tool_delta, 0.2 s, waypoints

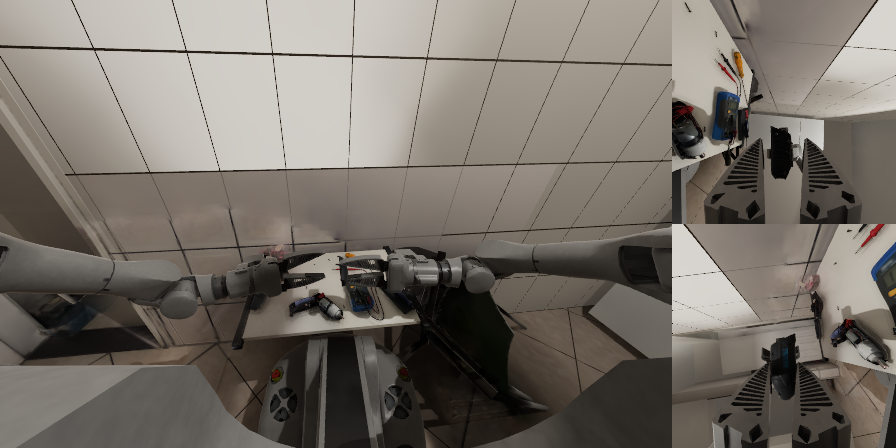R 29 406 435, -99 7 9, 5 99 -14, 42. L -45 403 456, 93 3 36, 0 -100 9, 71. Base. Camera 607, 0 50 86, 100 -1 0

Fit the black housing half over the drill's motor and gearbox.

R502506495495499497495 L504499485502500502501 B500500500
